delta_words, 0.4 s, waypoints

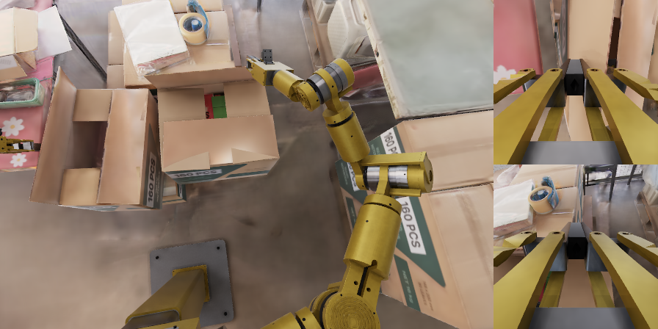R 66 684 543, -26 63 73, 97 17 19, 0. L -570 755 242, 22 93 29, 97 -25 6, 0. Camera 1139, 7 96 26, 100 -8 0

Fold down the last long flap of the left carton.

R right 6 down 8 near 23 tipaway 0 L right 17 down 3 tipright 1
